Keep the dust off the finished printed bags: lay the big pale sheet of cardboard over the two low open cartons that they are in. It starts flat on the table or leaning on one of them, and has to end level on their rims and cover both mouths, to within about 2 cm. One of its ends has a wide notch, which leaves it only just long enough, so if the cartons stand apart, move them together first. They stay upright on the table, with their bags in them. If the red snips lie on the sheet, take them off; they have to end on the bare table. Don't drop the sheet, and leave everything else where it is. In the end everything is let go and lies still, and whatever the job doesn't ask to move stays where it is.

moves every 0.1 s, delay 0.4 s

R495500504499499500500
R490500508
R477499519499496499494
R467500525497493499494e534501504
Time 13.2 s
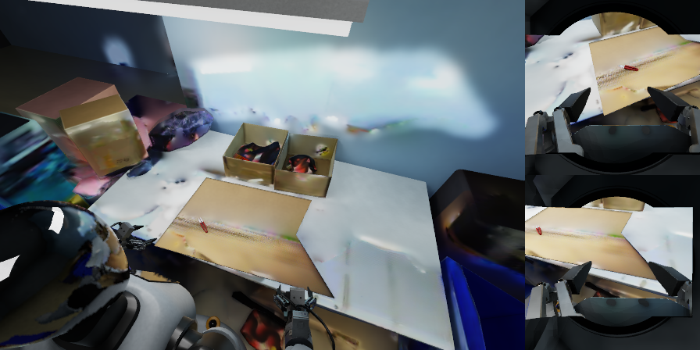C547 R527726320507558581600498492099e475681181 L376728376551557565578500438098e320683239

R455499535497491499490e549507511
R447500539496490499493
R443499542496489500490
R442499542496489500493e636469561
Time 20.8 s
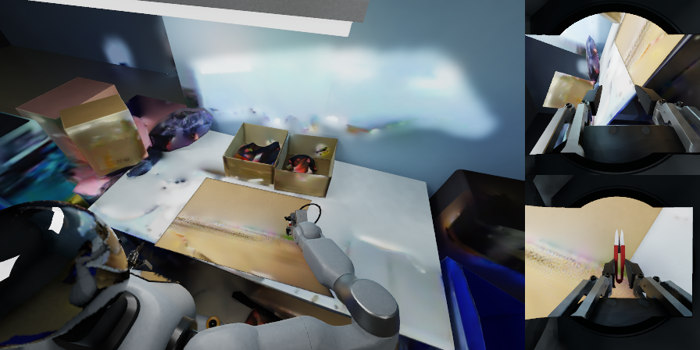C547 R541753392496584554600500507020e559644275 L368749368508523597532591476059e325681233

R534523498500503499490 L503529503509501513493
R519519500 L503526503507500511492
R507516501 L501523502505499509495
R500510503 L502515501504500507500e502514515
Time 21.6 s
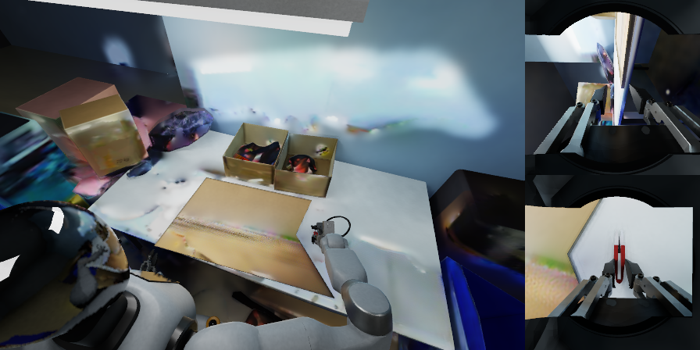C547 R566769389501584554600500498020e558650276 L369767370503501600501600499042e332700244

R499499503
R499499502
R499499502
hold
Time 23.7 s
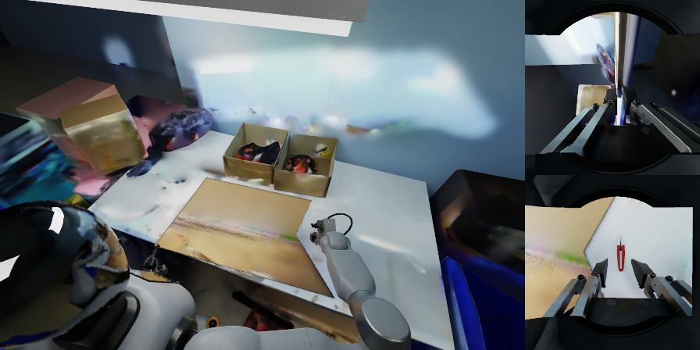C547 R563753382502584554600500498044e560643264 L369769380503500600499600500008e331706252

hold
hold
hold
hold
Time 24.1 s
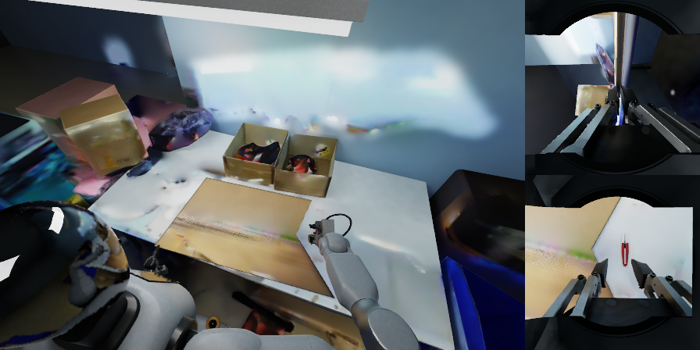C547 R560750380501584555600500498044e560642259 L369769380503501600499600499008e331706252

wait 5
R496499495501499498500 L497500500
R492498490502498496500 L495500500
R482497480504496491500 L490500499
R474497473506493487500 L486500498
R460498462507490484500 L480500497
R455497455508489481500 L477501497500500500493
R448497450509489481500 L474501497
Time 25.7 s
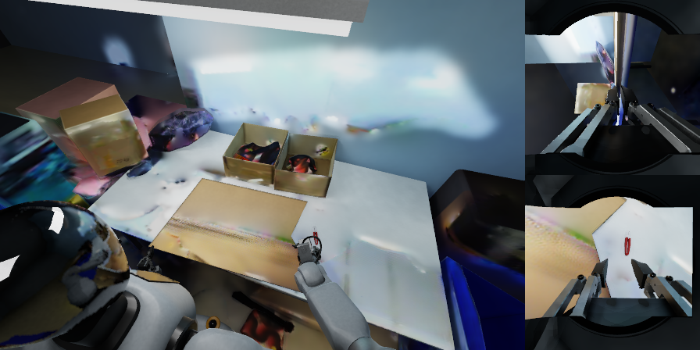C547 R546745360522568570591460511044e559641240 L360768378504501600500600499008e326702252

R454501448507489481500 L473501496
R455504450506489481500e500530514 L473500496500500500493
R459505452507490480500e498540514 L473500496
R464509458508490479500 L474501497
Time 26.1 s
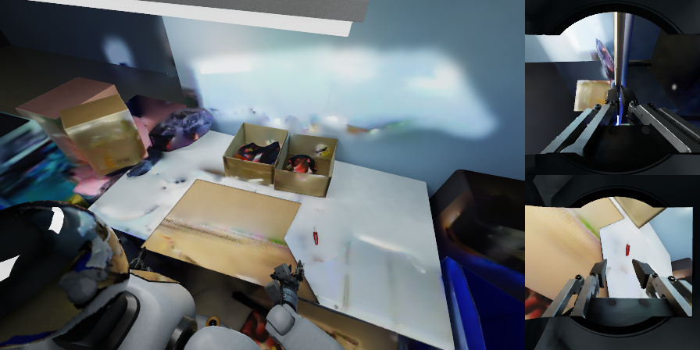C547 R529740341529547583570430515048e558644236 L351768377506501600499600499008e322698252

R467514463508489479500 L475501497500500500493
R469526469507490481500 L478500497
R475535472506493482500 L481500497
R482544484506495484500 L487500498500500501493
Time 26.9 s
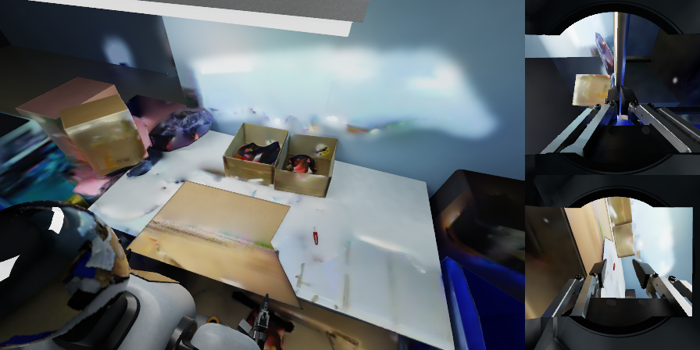C547 R500750314519510598517402507048e548676233 L335768375507501600500600499008e317694252

R498518499502499495500e484514488 L496500500
R499509499e490506489 L497500500
R502505499 L497500500
L497500499
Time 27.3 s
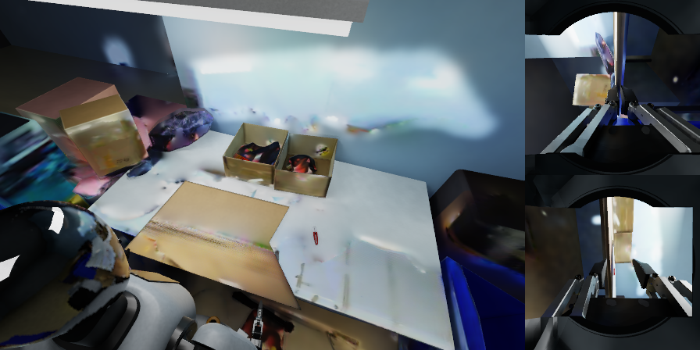C547 R496765314513501599502400501048e539689230 L334768375507501600499600499008e316693253

L497500500
L499500500
hold
hold
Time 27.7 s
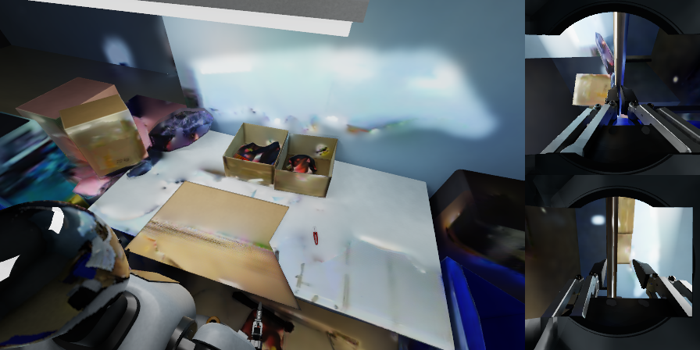C547 R496767314513500599499400500048e535692228 L333768375507501600499600499008e316693253

hold
R501501504 L500500500500500500519
R502502509 L500501500500500500519
R504502518500500500495 L502501502500501500515
R505503525500500500495e494503494 L505502504
R505501529501500500489e492504491 L509502510500502499500
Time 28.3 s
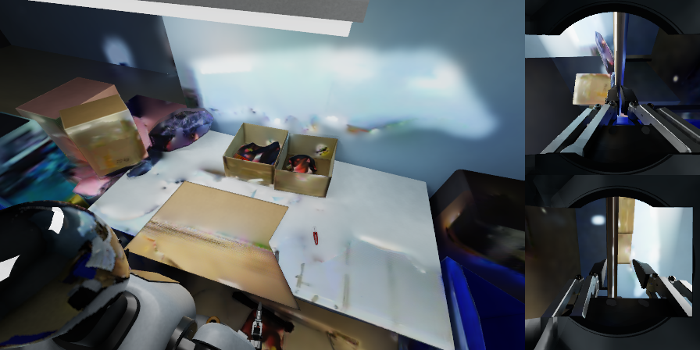C547 R496768314513500599500400500048e535692228 L333768375507501600499600499010e316693253

R509500527501502500491 L513502513500503499500
R508499525500501500489 L515502515500503500500
R505498524500500500493 L515503515499503500500
R503497518501500500494e495503495 L511502511
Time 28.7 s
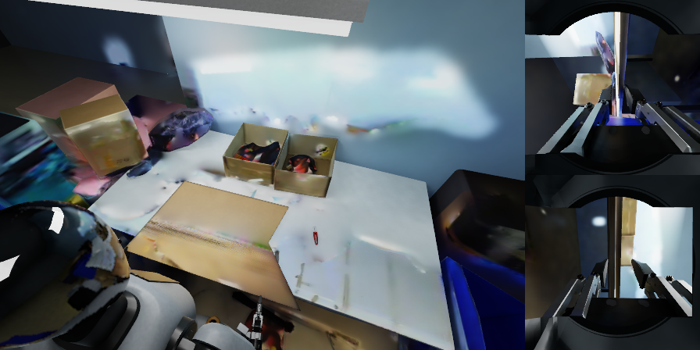C547 R497769323512501599500400501041e534693228 L334768377507500600499600500025e316694254

R502497512e492503491 L508501507
R503500504500501500470 L506502502500501500475
R502499502500500500471 L504502500500501500475
R500500500500500500483 L503503499499501500485
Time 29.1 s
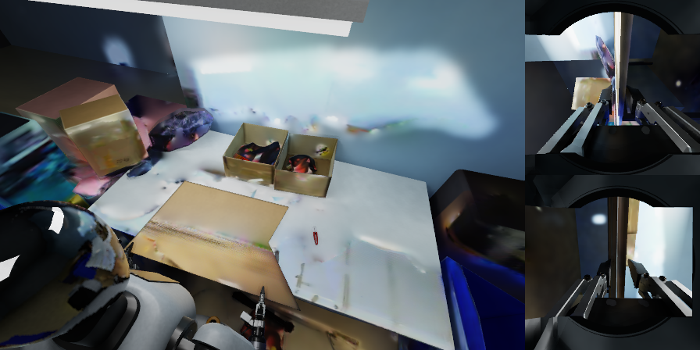C547 R499769332512500599500400500030e534694228 L338768383510500599499600500025e316696257

R500499500501500500493 L502500500500501500493
R500499500501500500493 L502500500500501500493
R500499500500500500493 L502500500500501500493
L502500500
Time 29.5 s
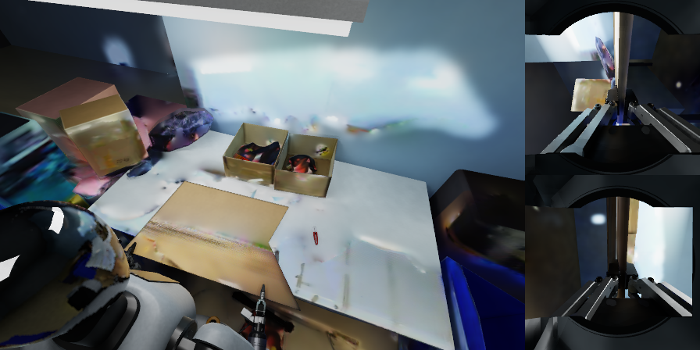C547 R500769333513501599500400501008e532695227 L339769383511500599499600500008e316697258

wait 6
R500497501 L501497500
R500495501501500499493 L501495500501500499493
R499490500503500499493 L500490500502500499493
R499484501504500499493e496498489 L500484500503500499493
R502473504504500499493e500491486 L503473502504499498493
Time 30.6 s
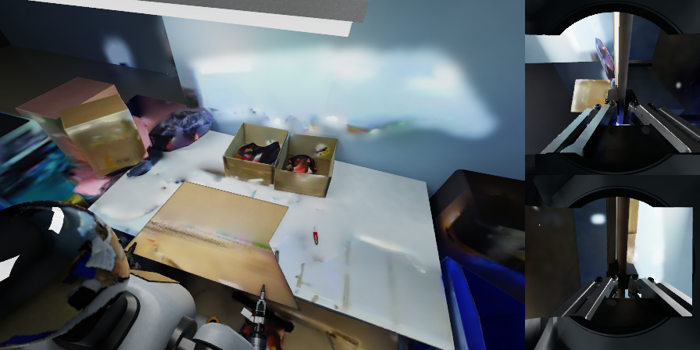C547 R500769333513501599500400501008e532695226 L339769383512501599499600500008e316696258

R507464506505500499493 L507466504504499498493
R512456508504500499493 L513457508503500499493
R515451510 L517452509
R518447511e518466490 L519448510
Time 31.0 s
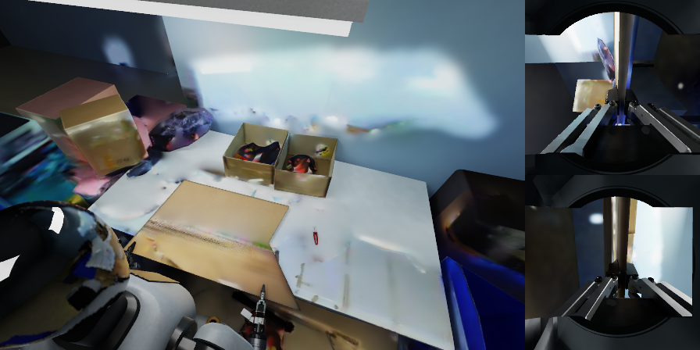C547 R500764332513499599499400499008e533692224 L340764383512498599500600502008e314694256

R518446512503499500493e516465489 L520446510503500498493
R519445512504499500493 L520446510503500498493
R518445512503500500493 L520446511
R520448514 L522448514
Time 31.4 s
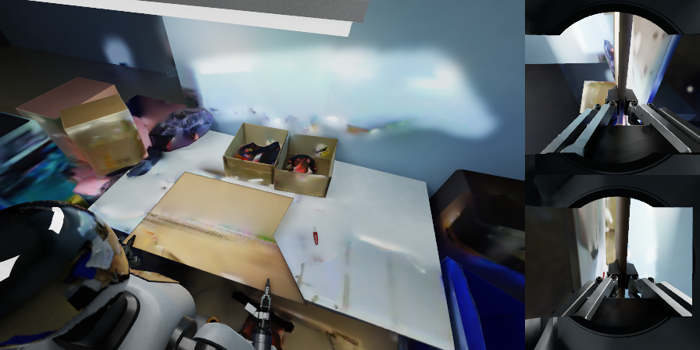C547 R507748335513497599498400498008e540681221 L346748386512497599500600503008e311688253

R523450518 L524450516
R529457526503499499493 L530457524
R533463533503499499493e509475505 L535463530
R537473539503499499493e504489503 L538474537e518542521
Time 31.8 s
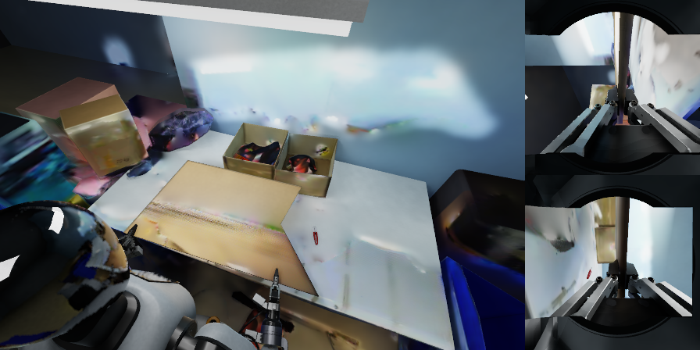C547 R515729339514496599498400497008e547666221 L355729390512496599501600504008e308683253

R539481542 L540484540e528551524
R540489544 L540491542
R540492545 L540494543
R541493545 L540496543e541546535
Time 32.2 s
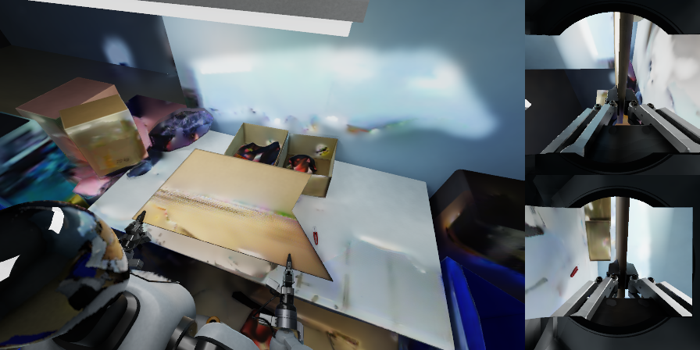C547 R529718351513496599499400496008e552656223 L368717402512496599500600504008e309690261

R541493545 L541497543e549545531
R542492545502500499493 L541497543
R542492545 L541497544
R542493545e491536520 L541497543e549526538
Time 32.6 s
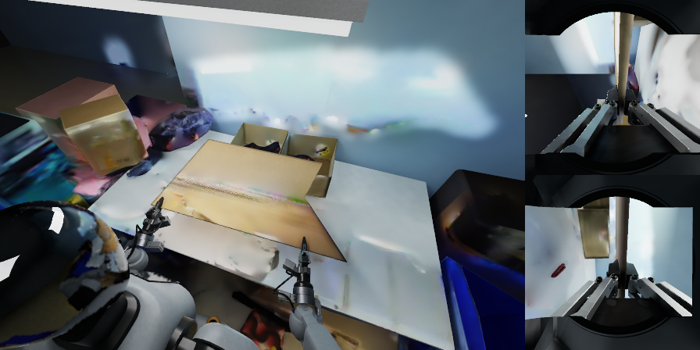C547 R545717368513496599499400496008e551662226 L385716419512496599500600504008e321708275

R542494544e490537525 L541498543500500500493e552522536
R541495543501501499493 L539500542
R539495543 L538500542
R536497542 L534501540
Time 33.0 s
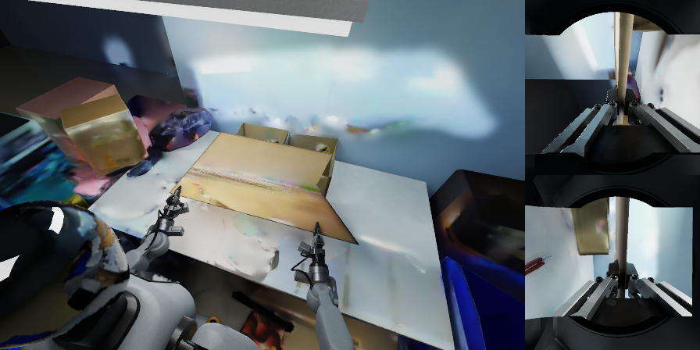C547 R562717386512496599499400496008e549673234 L402716437511495599501600505008e339721290

R534500540 L532503539
R530501539 L529505538
R529500538500501500493 L527505537
R524500533 L522504531499500500493
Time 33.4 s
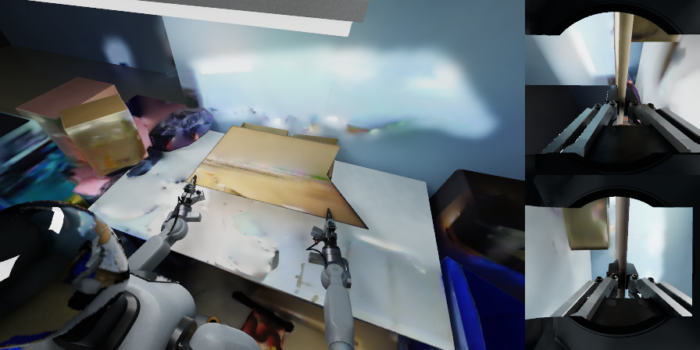C547 R576718403512496599498400496008e546685247 L416716454511496599501600504008e356726306

R521500528e491506539 L519503526
R516499519 L514501518e508493522
R512496513 L510499512e502494517
R507494507 L506497506
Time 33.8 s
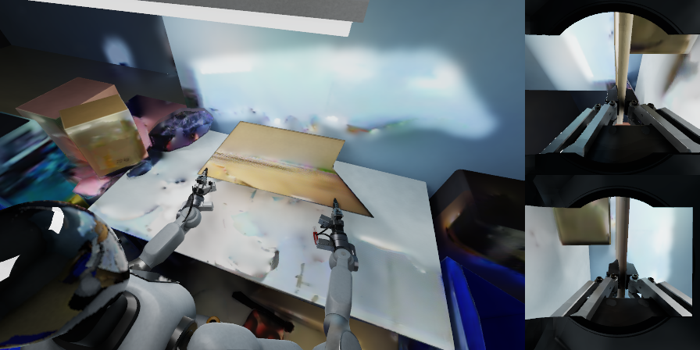C547 R586720417512497599498400497008e543690264 L426719468511496599500600504008e367725319

R504492503 L503496502
R503493502 L502496500
R502493502 L502496500
R503492502 L501496500
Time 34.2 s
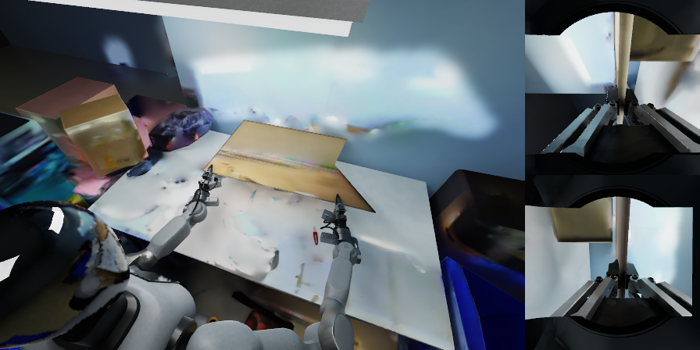C547 R590722423513498599498400498008e541691273 L430720474511497599500600503008e370723325

R502492502 L501496500
R502494501 L501497500
R502496501 L501498500
R502496501
R501497500
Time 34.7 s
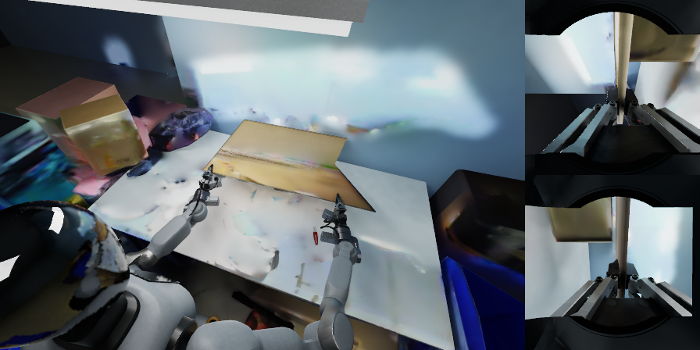C547 R590721423513497599498400497008e541691273 L430720474511497599500600503008e370723326

hold
hold
hold
hold
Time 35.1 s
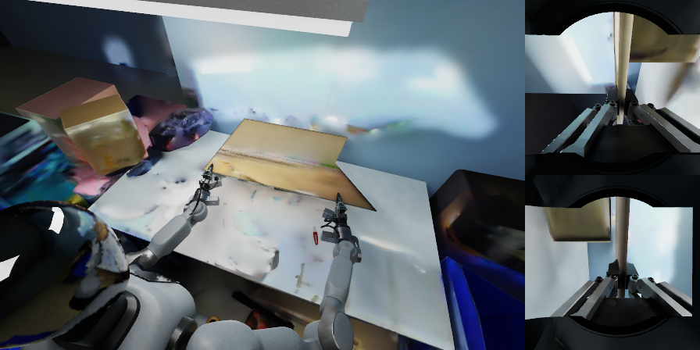C547 R591720423513496599498400497008e541691273 L430719474511496599501600504008e370723326

R500502501 L500503501
R500503502499500501493 L500504502
R500506504 L500507504498500501493
R500507506498499501493 L500508506
R500508505 L499509505498500501493
R500508503498499500493 L499511503e496498505
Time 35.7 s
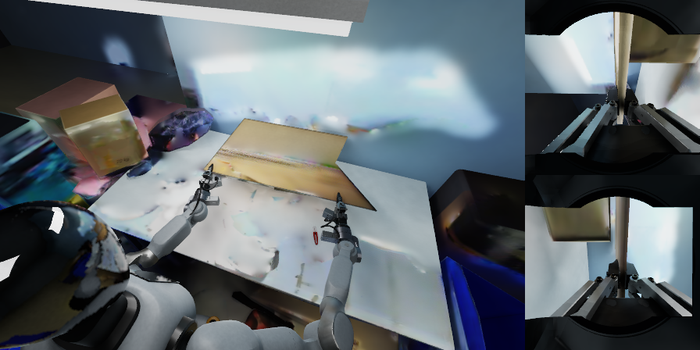C547 R591720423513497599499400497008e541691274 L431720474511496599501600503008e371723326

R499508502 L498509502498500501493e495498505
R498507502 L498508501
R498505501499500500493 L497506501
R498504500 L498505501
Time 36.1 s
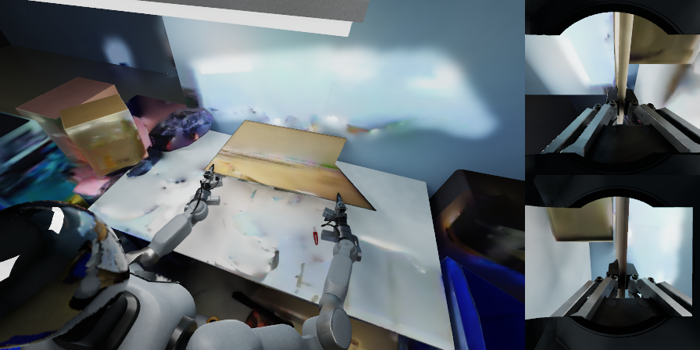C547 R592723425513499599499400499008e540691276 L431723475512499599500600501008e371723327

R498502500 L498503501
L498502501
L498502500
L498502500
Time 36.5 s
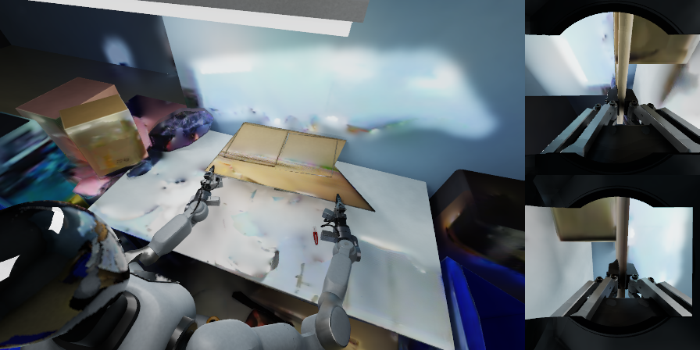C547 R591725425513500599499400500008e540691277 L431725476512500599500600500008e370722328

L498502500
L498502500
L499502500
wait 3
R499501500500499500537 L499501500499499500537
R499501499500499500537 L499502499499499500537
R501503495499500500529 L500503495499500500529
R500507490498501500510 L500502491499500500511
R500507480 L498502482
R497506474 L498501475
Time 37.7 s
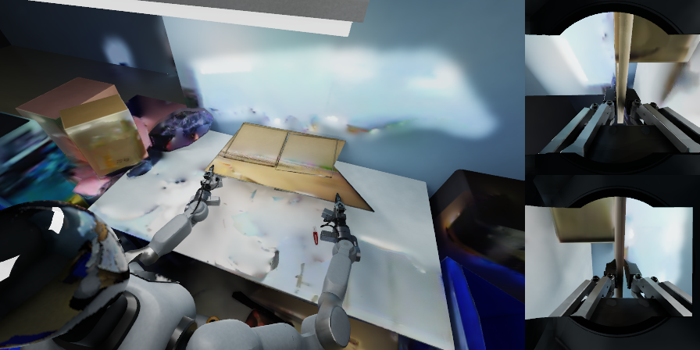C547 R591723426512498599500400498035e540691276 L431724476511500599499600500033e370722327

R497506467 L498501468
R495505464 L498499465
R495505467 L498499467
R495504471 L499499471
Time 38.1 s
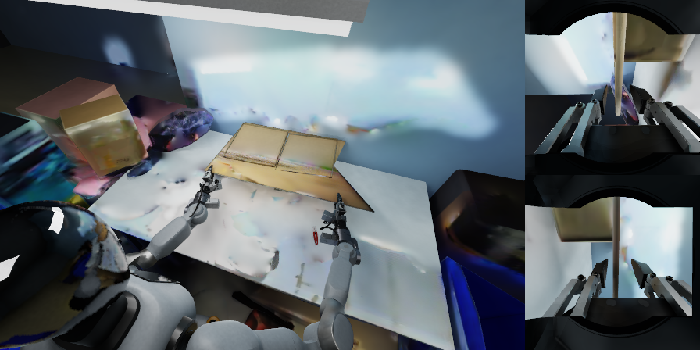C547 R590724419513499599500400499044e542691269 L430725469511500599499600500043e367724323

R496504479 L499499479
R498505486 L500500486
R499505493 L500500494e503502490
R501505496 L501501498e505502493
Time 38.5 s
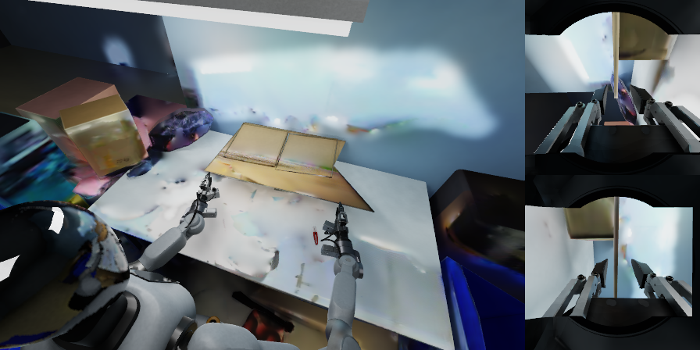C547 R589724406513499599500400499044e544689257 L428725456511500599499600500043e363726314

R502504498 L500502499
R503504498 L499502499
R503504498
R502503498
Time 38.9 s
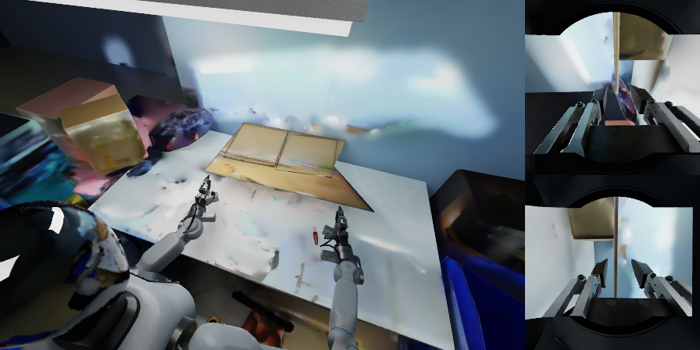C547 R587724403513499599500400499044e545688252 L429725453511500599499600500043e362727310

R501502499
hold
hold
hold
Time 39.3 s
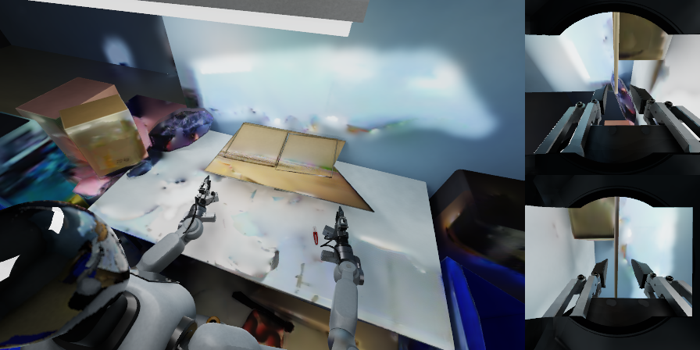C547 R588725403513500599500400500044e545688252 L428725453511500599499600500043e362727310

hold
hold
hold
hold
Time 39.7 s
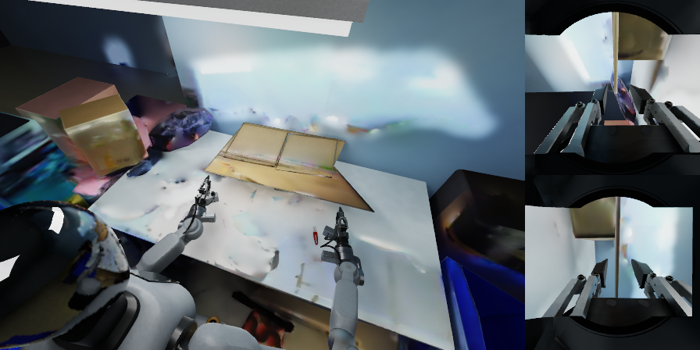C547 R588725403513500599500400500044e545688252 L428725453511501599499600500043e362727310

hold
hold
hold
hold
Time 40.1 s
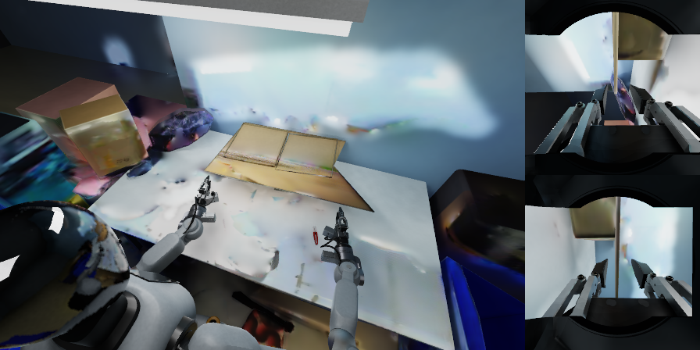C547 R588725403513500599500400500044e545688252 L428725453511501599499600500043e362727310

hold
hold
hold
hold
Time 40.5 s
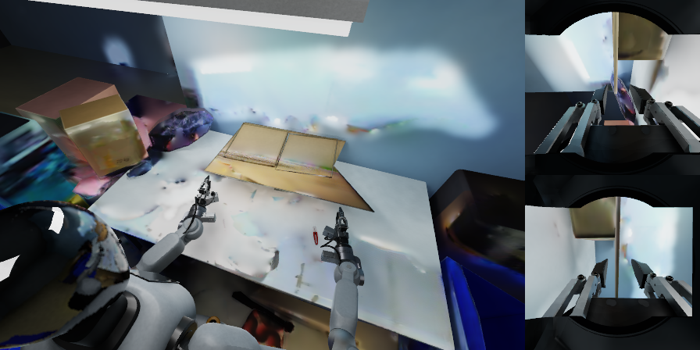C547 R588725403513500599500400500044e545688252 L428725453511501599499600500043e362727310

done
